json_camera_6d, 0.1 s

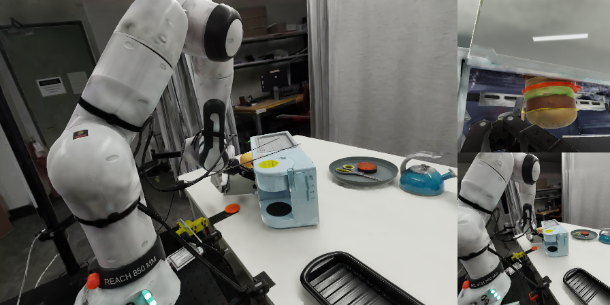R 121 99 967, 84 33 43, -37 -23 90, 88. Camera 492, -18 -93 -32
{"arm": {"position": [0.121, 0.099, 0.967], "rotation": [-0.398, 0.914, 0.074, -0.370, -0.234, 0.899], "gripper": 0.088}}

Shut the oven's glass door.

{"arm": {"position": [0.119, 0.096, 0.956], "rotation": [-0.387, 0.916, 0.102, -0.341, -0.244, 0.908], "gripper": 0.088}}
